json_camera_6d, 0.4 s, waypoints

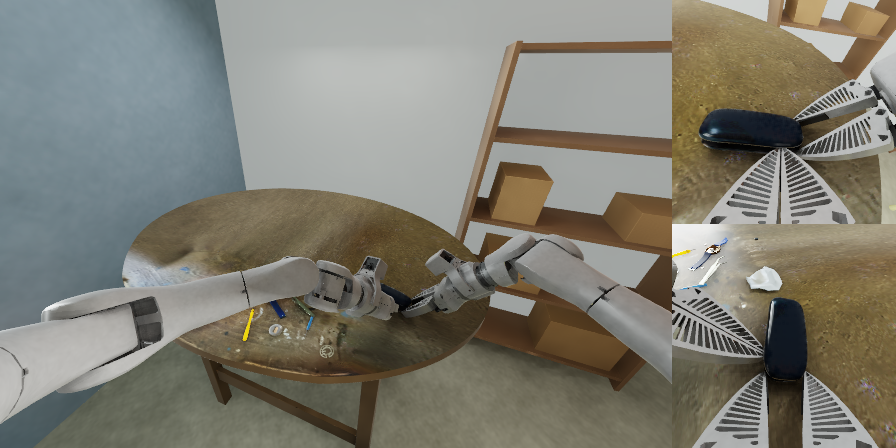R 215 238 776, -49 51 70, 59 -39 70, 45. L 162 235 762, 53 37 77, 79 11 -60, 0. Base. Camera 609, 1 -87 -50
{"right": {"position": [0.215, 0.238, 0.776], "rotation": [-0.638, -0.762, 0.107, 0.590, -0.395, 0.705], "gripper": 0.045}, "left": {"position": [0.162, 0.235, 0.762], "rotation": [0.305, -0.924, 0.230, 0.792, 0.112, -0.601], "gripper": 0.000}, "base": [0.000, 0.000, 0.000]}

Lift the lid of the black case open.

{"right": {"position": [0.215, 0.238, 0.777], "rotation": [-0.639, -0.762, 0.107, 0.590, -0.396, 0.704], "gripper": 0.038}, "left": {"position": [0.173, 0.206, 0.761], "rotation": [0.302, -0.926, 0.229, 0.791, 0.109, -0.602], "gripper": 0.000}, "base": [0.000, 0.000, 0.000]}
